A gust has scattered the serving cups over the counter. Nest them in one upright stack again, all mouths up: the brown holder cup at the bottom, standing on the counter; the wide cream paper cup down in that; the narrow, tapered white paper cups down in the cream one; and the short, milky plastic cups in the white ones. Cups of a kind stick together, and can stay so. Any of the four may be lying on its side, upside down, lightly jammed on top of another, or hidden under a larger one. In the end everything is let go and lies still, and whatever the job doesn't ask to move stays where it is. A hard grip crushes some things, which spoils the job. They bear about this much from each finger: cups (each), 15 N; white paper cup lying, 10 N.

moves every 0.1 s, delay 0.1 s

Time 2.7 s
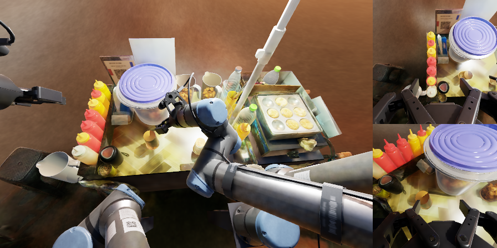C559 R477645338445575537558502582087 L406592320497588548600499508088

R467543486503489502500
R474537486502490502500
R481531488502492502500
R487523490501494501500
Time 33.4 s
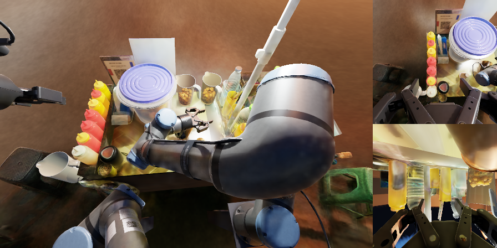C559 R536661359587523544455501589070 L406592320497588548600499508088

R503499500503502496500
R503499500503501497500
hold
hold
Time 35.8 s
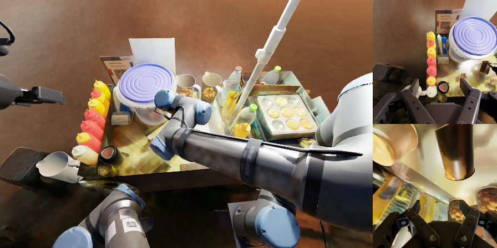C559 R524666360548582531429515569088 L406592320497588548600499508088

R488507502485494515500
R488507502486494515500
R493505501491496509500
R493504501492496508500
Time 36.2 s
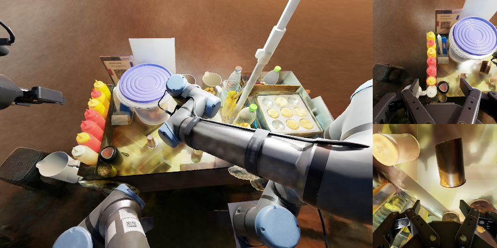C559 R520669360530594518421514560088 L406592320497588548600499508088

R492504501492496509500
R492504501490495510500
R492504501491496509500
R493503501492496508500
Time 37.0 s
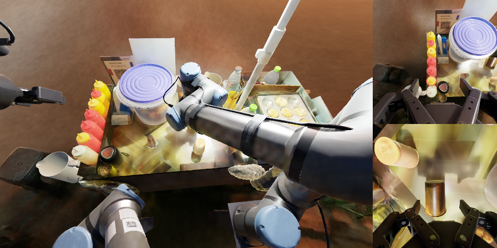C559 R515672360509600500414508550088 L406592320497588548600499508088

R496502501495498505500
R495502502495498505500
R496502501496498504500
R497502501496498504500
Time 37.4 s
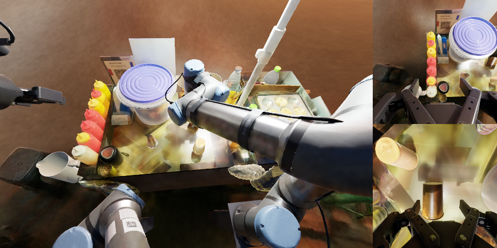C559 R514673361503600493412506547088 L406592320497588548600499508088

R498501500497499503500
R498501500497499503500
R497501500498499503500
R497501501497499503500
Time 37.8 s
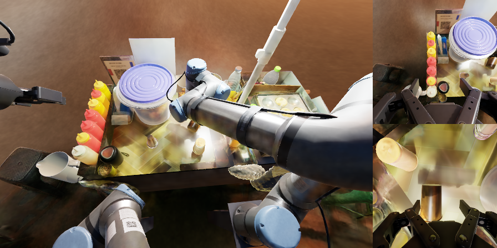C559 R513674360499599489411504545088 L406592320497588548600499508088

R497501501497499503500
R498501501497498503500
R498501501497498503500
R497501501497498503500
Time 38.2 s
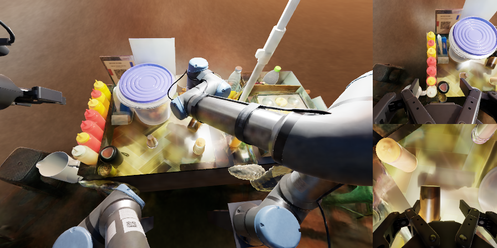C559 R512674361496599485410503543088 L406592320497588548600499508088

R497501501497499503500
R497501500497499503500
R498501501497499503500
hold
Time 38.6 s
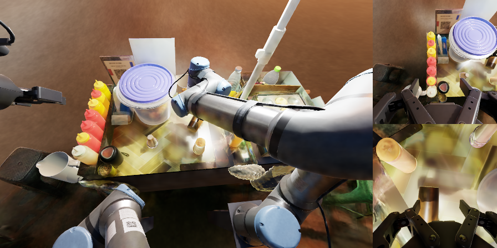C559 R511675361493598481409501541088 L406592320497588548600499508088

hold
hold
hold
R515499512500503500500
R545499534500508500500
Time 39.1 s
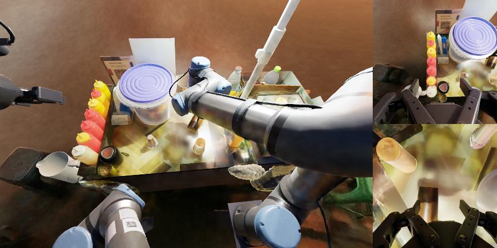C559 R511675361491598480409500541088 L406592320497588548600499508088

R558500541500509500500
R539501526500506500500
R512501507
hold
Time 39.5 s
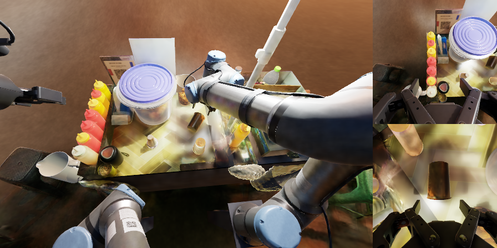C559 R526675372490598481413500549088 L406592320497588548600499508088

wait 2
R499506500
R499511499
R500510499
R500509499
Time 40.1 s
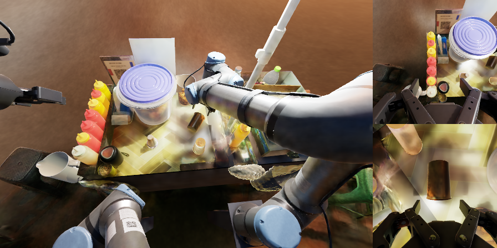C559 R526677372490598481413500549088 L406592320497588548600499508088

R500509499
R500510499
R500509499
R499509499
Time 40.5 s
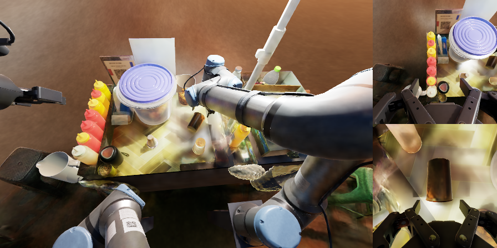C559 R526680372490598481413500549088 L406592320497588548600499508088

R500509499
R499508499
R500507499
R500506499
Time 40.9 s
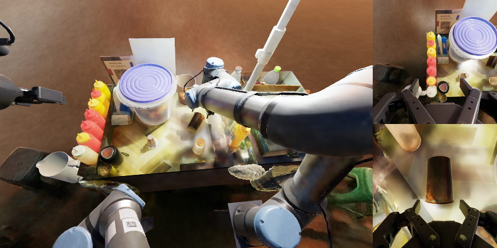C559 R526683372490598481413500549088 L406592320497588548600499508088

R500506499
R500505499
R500505499
R500504499
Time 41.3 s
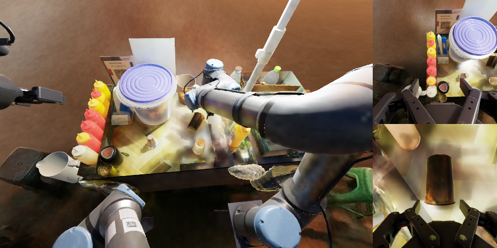C559 R526685372490598481413500549088 L406592320497588548600499508088

R500504499
R500504499
R499504499
R499503499
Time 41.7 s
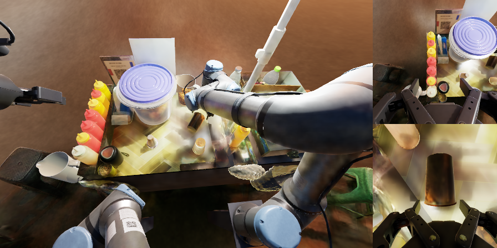C559 R526686372490598481413500549088 L406592320497588548600499508088

R499503499
R500503499
R500504499
R500503499
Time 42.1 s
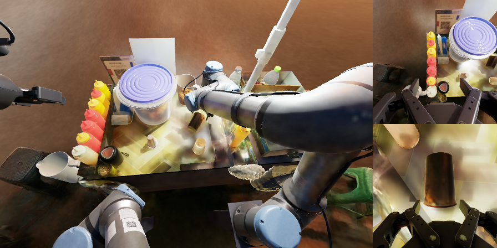C559 R526687372490598481413500549088 L406592320497588548600499508088

R500503499
R500503499
R500504499
R500504499
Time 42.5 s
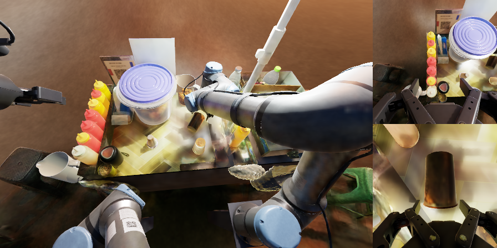C559 R526688372490598481413500549088 L406592320497588548600499508088

R500502499
hold
hold
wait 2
R500500499500499500481
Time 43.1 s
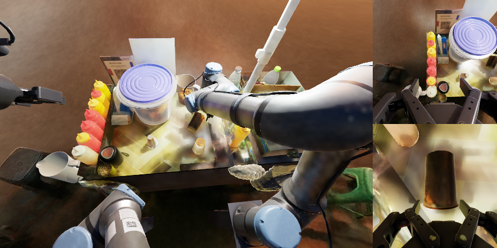C559 R526689372490598481413500549088 L406592320497588548600499508088

R500500499500499500481
R500500500500499500482
hold
hold
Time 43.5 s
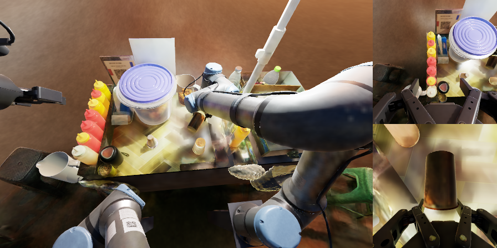C559 R526689371490598481412500548069 L406592320497588548600499508088

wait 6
R500496500
R500492500
R500488500
R499487500
R500487500
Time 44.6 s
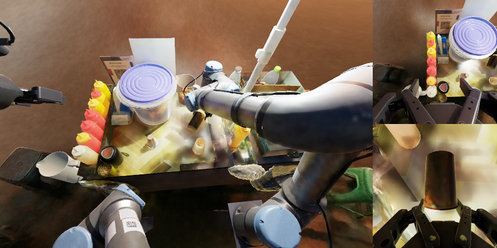C559 R526686371490598481412500548069 L406592320497588548600499508088

R500488500
R500492500
R499496500
hold
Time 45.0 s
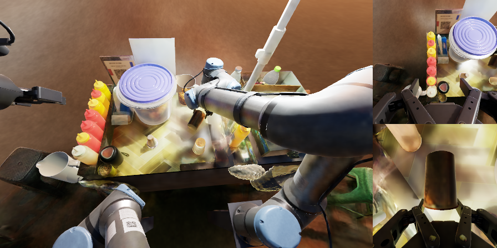C559 R526683371490598481412500548069 L406592320497588548600499508088

hold
R502494498506503495500
R504489495512505489500
R505486493516506485500
R505486494516506485500
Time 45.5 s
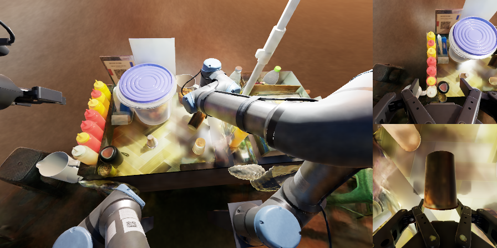C559 R527680370498600490414503551069 L406592320497588548600499508088

R505486494516506485500
R505486494516506485500
R505486494515506485500
R505486494515506486500
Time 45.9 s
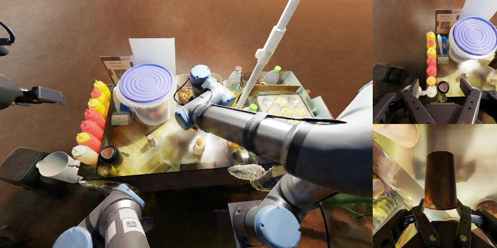C559 R529675369517598510420508559069 L406592320497588548600499508088

R506487493515506485500
R506488493516506485500
R506488493516506485500
R505489493516506485500
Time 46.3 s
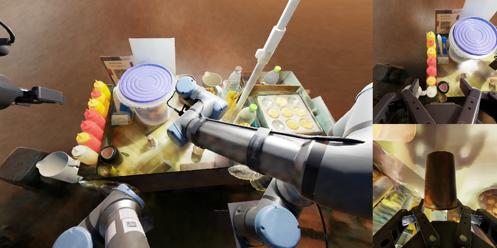C559 R531671366537589527426510567069 L406592320497588548600499508088

R505490493515506485500
R505491493516506485500
R506493493515506485500
R506494493516506485500
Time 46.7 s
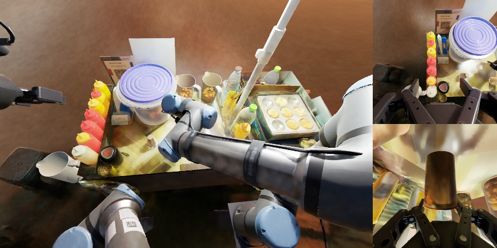C559 R533666364555573540433509574069 L406592320497588548600499508088

R506494493515506485500
R505494493516506485500
R504493493515506485500
R504494493516506485500
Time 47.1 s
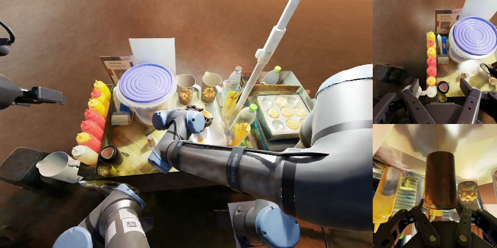C559 R535664361570552548441505581069 L406592320497588548600499508088

R504493493516505485500
R505494493516505485500
R503496496510503490500
R501499498504502496500
